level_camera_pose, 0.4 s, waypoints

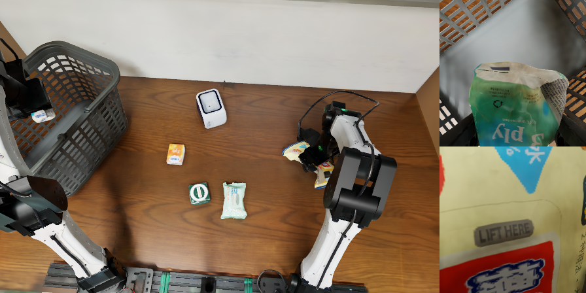R 335 807 372, 4 100 -6, 87 -1 50, 85. L -459 549 407, -16 92 36, 90 -1 43, 49. Camera 847, 1 88 48, 100 -1 0
R584702343504600494587499550085 L385637352484592536590499543049

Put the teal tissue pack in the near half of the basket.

R592694340506600501593494537075 L380648349488596527588498547039
